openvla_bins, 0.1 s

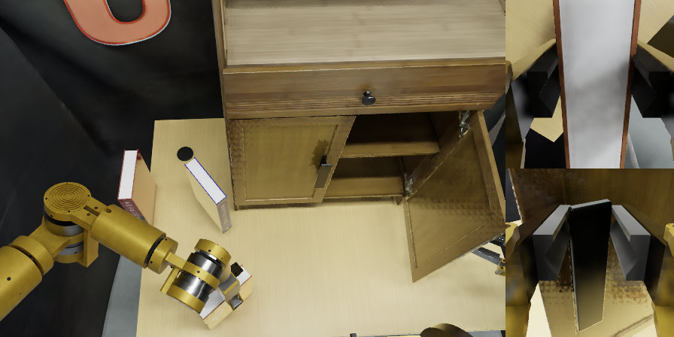R 506 163 904, -84 -35 42, 52 -76 39, 28. L -70 313 997, -1 46 89, 67 67 -34, 37. Camera 1251, 0 -46 -89

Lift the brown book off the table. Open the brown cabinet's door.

130 128 128 128 128 127 1 128 128 128 128 128 128 0
